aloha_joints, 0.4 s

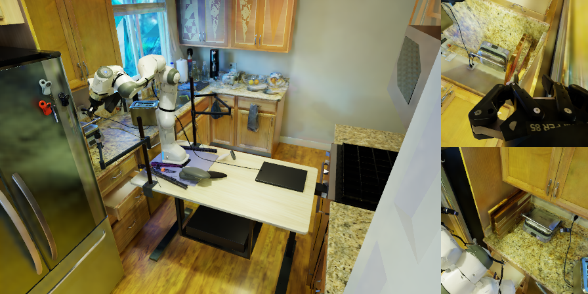R joints 44 -15 41 -101 -32 84 65, 163 450 512, 63 -18 -75, -15 92 -35, 45. Camera -1023 1468 1090, 32 -80 -50, -93 -38 0
[0.776, -0.253, 0.708, -1.771, -0.554, 1.460, 1.139, 0.54]

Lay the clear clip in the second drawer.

[0.911, 0.109, 0.949, -1.394, -1.078, 1.227, 1.386, 0.55]
